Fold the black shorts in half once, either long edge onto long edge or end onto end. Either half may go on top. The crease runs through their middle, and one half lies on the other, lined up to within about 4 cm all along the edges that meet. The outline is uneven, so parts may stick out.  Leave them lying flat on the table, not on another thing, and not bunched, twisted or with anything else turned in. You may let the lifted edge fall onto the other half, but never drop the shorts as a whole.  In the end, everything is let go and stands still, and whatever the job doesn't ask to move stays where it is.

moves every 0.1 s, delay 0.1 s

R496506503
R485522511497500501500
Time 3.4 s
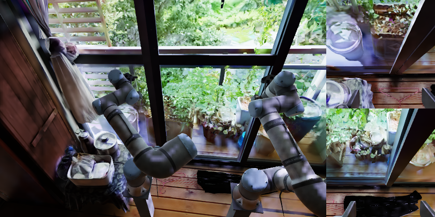C541 R633695469509588547599498484088 L438698500509589545599498485088

R468546521493500501500
R447575530489500501500
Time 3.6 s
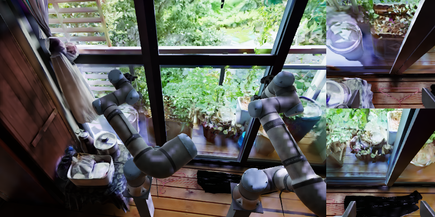C541 R632697470509588546599498484088 L438698500509589545599498485088

R426605532485500500500
R437589525487500499500
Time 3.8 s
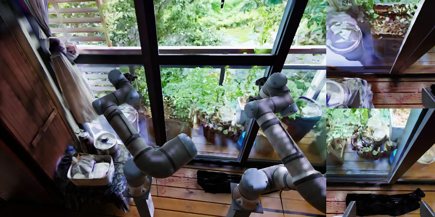C541 R625707474508591541599498485088 L438698500509589545599498485088

R425607517486500497500
R417623505485501494500
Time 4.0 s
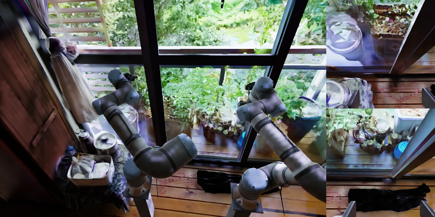C541 R618717477508593537599497485088 L438698500509589545599498485088

R433601500488500495500
R427616487488500492500
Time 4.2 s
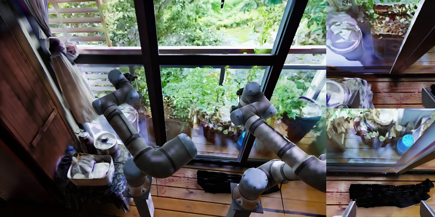C541 R609730479510594531599495485088 L438698500509589545599498485088

R448585486491500493500
R445599474491500490500
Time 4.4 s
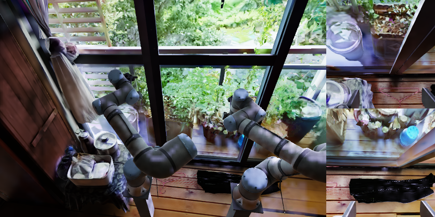C541 R600743478512596526599491485088 L438698500509589545599498485088

R447608462492500487500
R459588467494500489500
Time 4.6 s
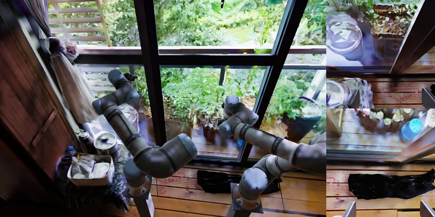C541 R594754476516596523598487486088 L438698500509589545599498485088

R464592458496499487500
R474587454498499486500
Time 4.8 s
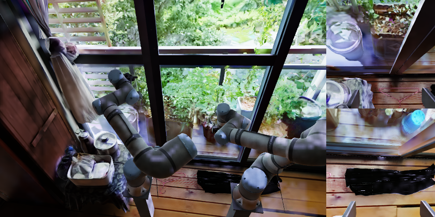C541 R587767471521596520597482486088 L438698500509589545599498485088

R481583452500498485500
R489572455501498486500
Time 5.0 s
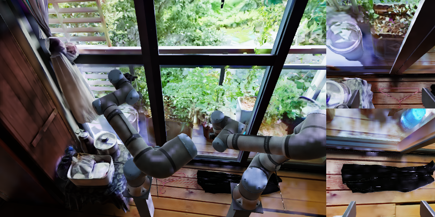C541 R584777466526595518596476487088 L438698500509589545599498485088

R495554465501498489500
R499535477501499493500
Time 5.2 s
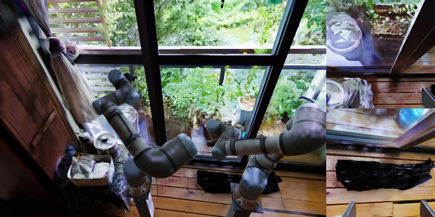C541 R582788459533593519594469488088 L438698500509589545599498485088

R501520486501499496500
R501510493
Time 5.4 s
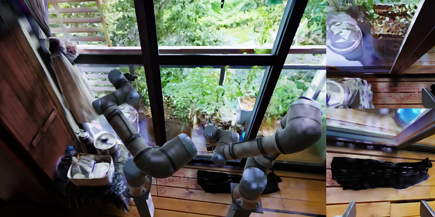C541 R582792457535592519594467488088 L438698500509589545599498485088

R501505497
R500503499
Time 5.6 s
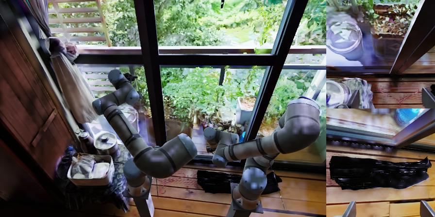C541 R582793456535591520593466488088 L438698500509589545599498485088

R500502499
R500501500
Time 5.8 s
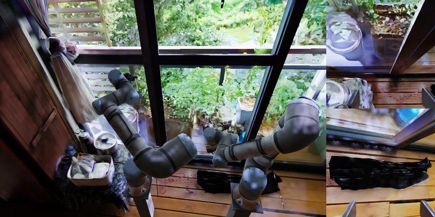C541 R582793456536591520593466488088 L438698500509589545599498485088

hold
hold
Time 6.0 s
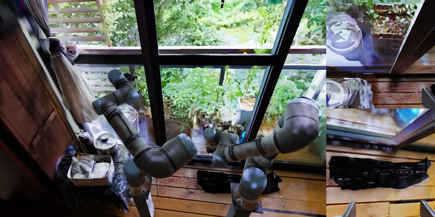C541 R582794456536591520593466488088 L438698500509589545599498485088

hold
R499500501
R494501504500500499500
R486502508499500498500
R477505514499500496500
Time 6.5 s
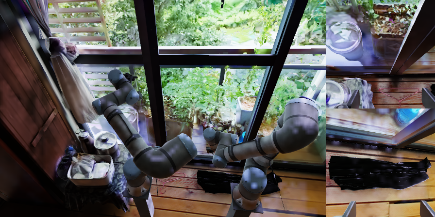C541 R581794456536591520593465488088 L438698500509589545599498485088

R467510520498500495500
R458517525498500494500
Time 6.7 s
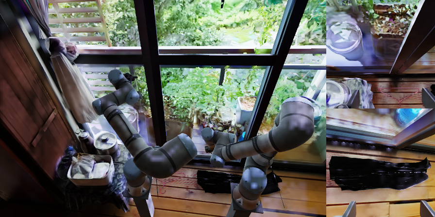C541 R579794457537591519593464489088 L438698500509589545599498485088

R449526530498500492500
R442536534498499491500
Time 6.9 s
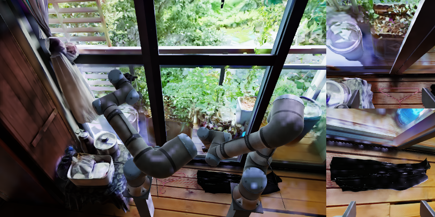C541 R574796460540590519592462489088 L438698500509589545599498485088

R438549536497499490500
R435563537497499489500
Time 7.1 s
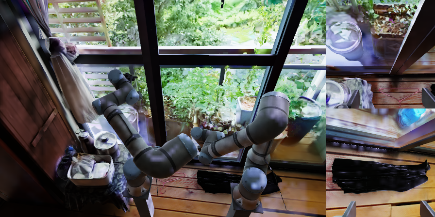C541 R568800464543589518590458489088 L438698500509589545599498485088

R436578537497499489500
R438593535497499488500
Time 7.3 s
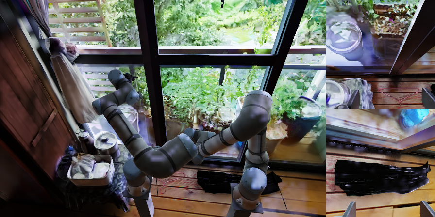C541 R560806469547587517588454491088 L438698500509589545599498485088

R444606532497498488500
R451619528497498488500
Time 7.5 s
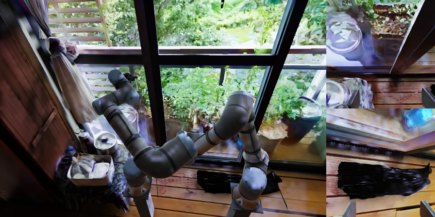C541 R552817473551585516586450492088 L438698500509589545599498485088

R466594520497499491500
R474601515497499491500
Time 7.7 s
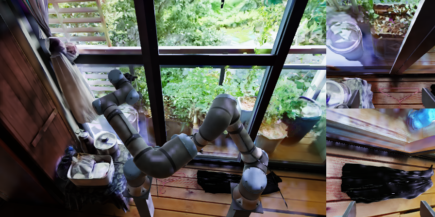C541 R545833478556582515583444493088 L438698500509589545599498485088

R482607511497499490500
R489618508497498490500
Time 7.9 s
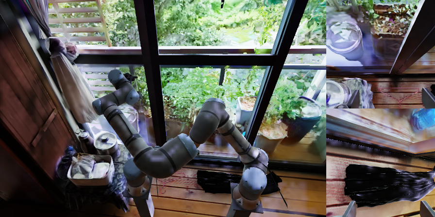C541 R542842479558580514581442494088 L438698500509589545599498485088

R496626504497498489500
R504627500498498490500
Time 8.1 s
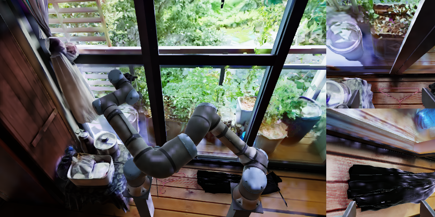C541 R540859481562577514578438496088 L438698500509589545599498485088

R511621496498498491500
R516611493498499492500
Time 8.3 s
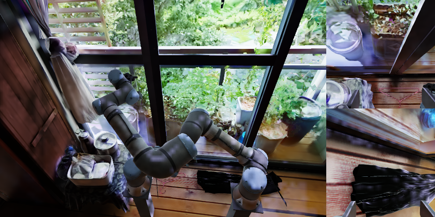C541 R541871481565575514576435497088 L438698500509589545599498485088

R519596492498499493500
R519577492498499494500
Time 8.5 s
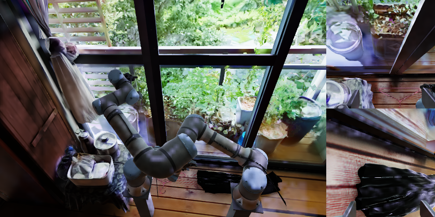C541 R543887480568573513573432498088 L438698500509589545599498485088

R515556493499499496500
R510536495
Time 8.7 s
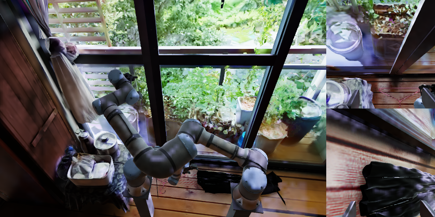C541 R545894479569571513572431499088 L438698500509589545599498485088

R506520497
R503510498
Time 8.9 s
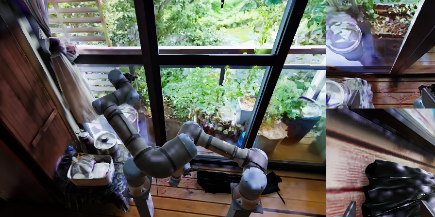C541 R546900479570570513571430499088 L438698500509589545599498485088

R501505499
R500502499
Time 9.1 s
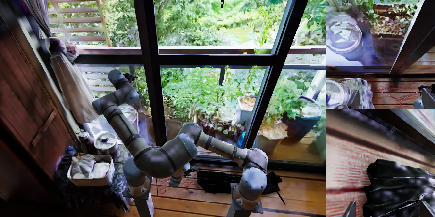C541 R547901478570570513571430499088 L438698500509589545599498485088

R500501500
hold
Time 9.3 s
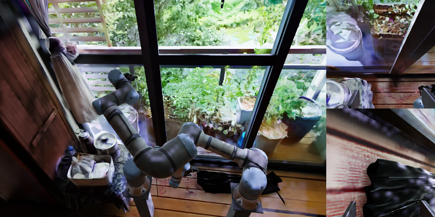C541 R547901478570570513571430499088 L438698500509589545599498485088

hold
hold
R502506500500501500465
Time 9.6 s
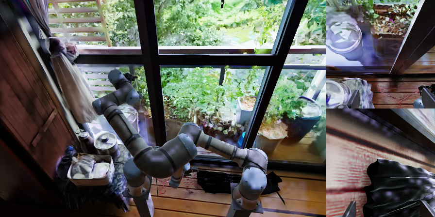C541 R547901478570570513571430499088 L438698500509589545599498485088

R505511499500501500465
R507516499500501499465
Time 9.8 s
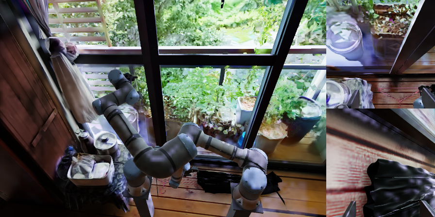C541 R547902478570570513571430499088 L438698500509589545599498485088

R508518499
R508518499500500500472
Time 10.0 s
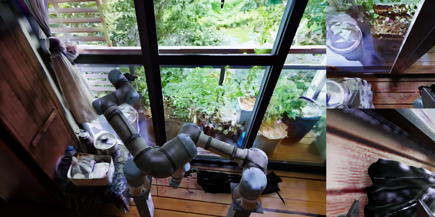C541 R547904478570570513571429499074 L438698500509589545599498485088

R506514500500500500486
R506513500
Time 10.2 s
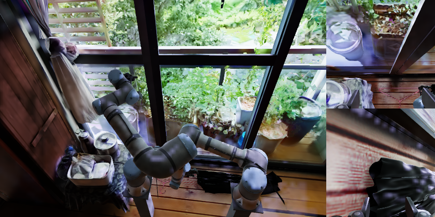C541 R548906478570570513571429499052 L438698500509589545599498485088

R506513500
R506512500
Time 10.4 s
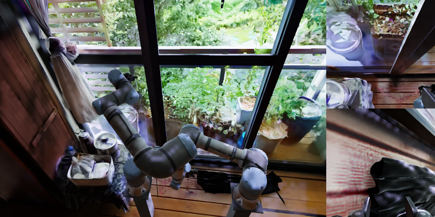C541 R549907478570570513571429499052 L438698500509589545599498485088

R506512500
R505511500
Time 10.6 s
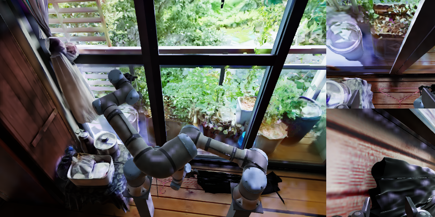C541 R549909478570570513571429499052 L438698500509589545599498485088

R505511500
R505510500
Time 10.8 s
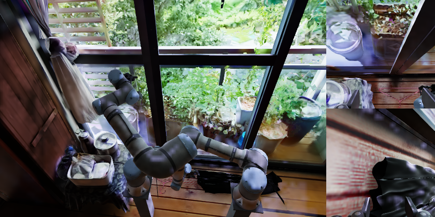C541 R550910478570570513571429499052 L438698500509589545599498485088

R504509500
R504508500
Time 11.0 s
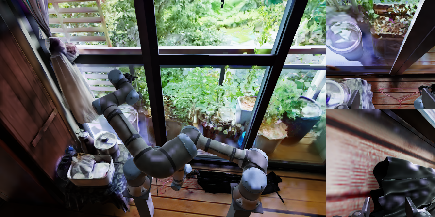C541 R551912478570570513571429499052 L438698500509589545599498485088

R504507500
R503506500
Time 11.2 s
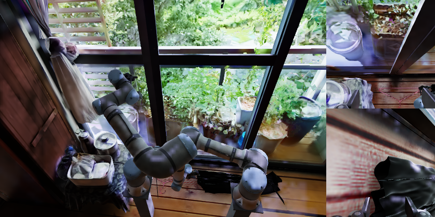C541 R551913478570570513571429499052 L438698500509589545599498485088

R503505500
R502504500
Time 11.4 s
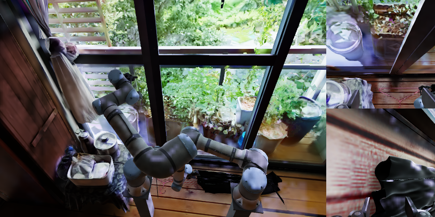C541 R551913478570570513571429499052 L438698500509589545599498485088

R502504500
R502504500
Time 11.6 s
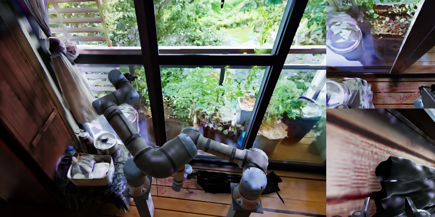C541 R552914478570570513571429499052 L438698500509589545599498485088

R502504500
R502503500
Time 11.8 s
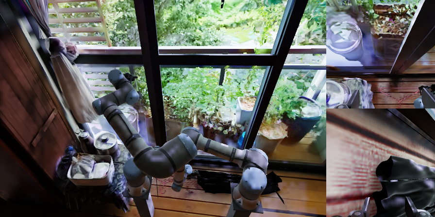C541 R552914478570570513571429499052 L438698500509589545599498485088

R502503500
R502503500
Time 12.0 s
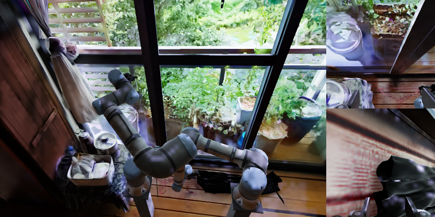C541 R552915477570570513571429499052 L438698500509589545599498485088

R502504500
R502504500
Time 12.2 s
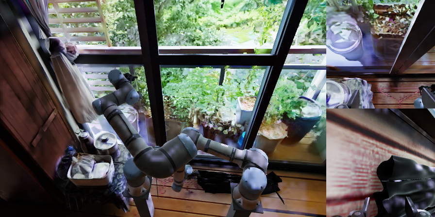C541 R552915477570570513571429499052 L438698500509589545599498485088

R502504500
R501504500500501500488
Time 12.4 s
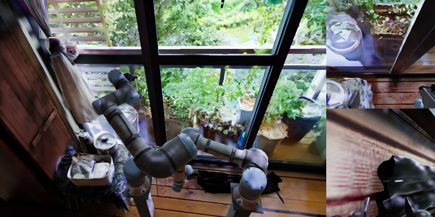C541 R552916477570570513571429499052 L438698500509589545599498485088

R501504500500501500488
R501503500500501500460
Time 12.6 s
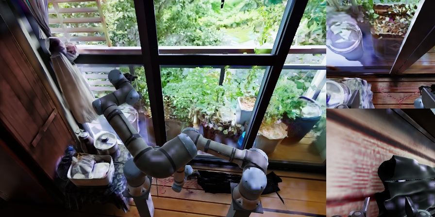C541 R552916477570570513571429499052 L438698500509589545599498485088

R501502500500500500460
R501501500499500500460
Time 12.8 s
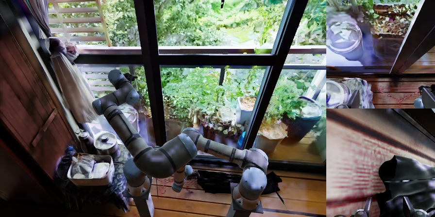C541 R552917477570570513571429498043 L438698500509589545599498485088

R501500500499500500460
R500500500499500500468
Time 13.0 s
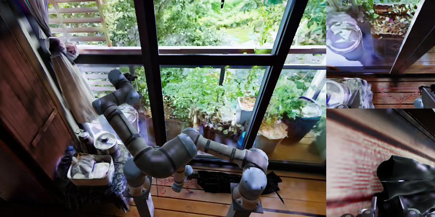C541 R552917477570570513571429498026 L438698500509589545599498485088

R501500500500500500482
R500500500500500500490
